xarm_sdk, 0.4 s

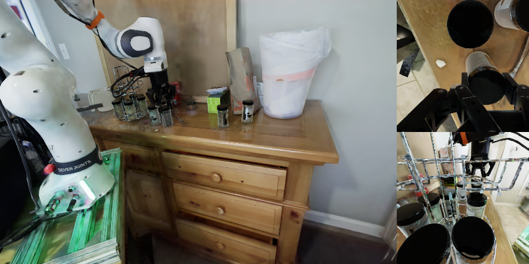R 310 227 80, 0 1 -100, 89 46 1, 45. Camera 208 -588 357, 25 85 -45, 94 -33 -10
arm.set_servo_cartesian([310.5, 227.0, 80.4, 179.6, -0.1, 117.3])
arm.set_gripper_position(435)

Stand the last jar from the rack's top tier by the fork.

arm.set_servo_cartesian([309.7, 225.8, 79.0, 180.1, -0.5, 117.5])
arm.set_gripper_position(599)
